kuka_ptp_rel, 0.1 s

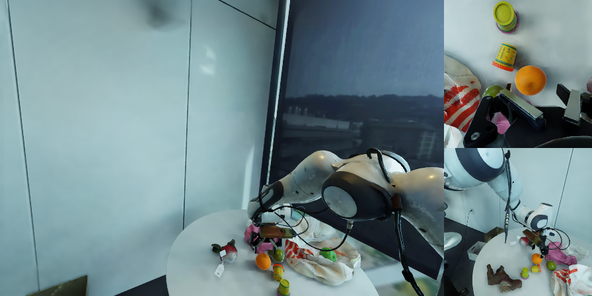R joints 28 46 -25 -97 26 137 6, 663 58 82, -1 -1 -100, 29 96 -1, 89. Camera -5 544 702, 94 -32 -15, -31 -95 8

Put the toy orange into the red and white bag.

PTP_REL {A1 -0.55, A2 1.56, A3 0.52, A4 0.87, A5 0.52, A6 0.67, A7 -0.31}
